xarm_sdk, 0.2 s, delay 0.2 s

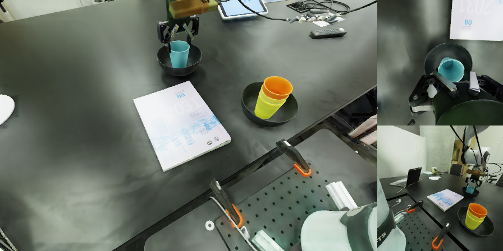R 691 -3 89, -2 2 -100, 1 100 2, 77. Camera 132 261 473, 50 -29 -82, -47 -88 2
arm.set_servo_cartesian([691.2, -2.7, 88.8, 179.0, -1.2, 179.5])
arm.set_gripper_position(735)

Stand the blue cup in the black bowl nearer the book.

arm.set_servo_cartesian([699.0, -6.1, 75.6, 179.7, -0.4, 179.7])
arm.set_gripper_position(399)
